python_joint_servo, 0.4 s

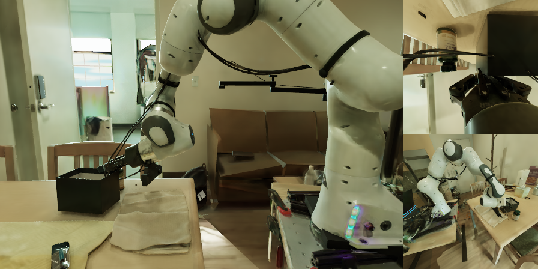R joints 1 46 -21 -108 154 133 -148, 723 -190 113, 92 3 -39, 0 100 6, 3. Camera 249 616 434, 15 -96 -22, -99 -16 2
arm.servo_j([0.021, 0.811, -0.358, -1.894, 2.681, 2.322, -2.580])
arm.gripper.move(0.003)

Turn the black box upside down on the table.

arm.servo_j([-0.105, 0.755, -0.232, -1.823, 2.265, 2.397, -1.698])
arm.gripper.move(0.000)
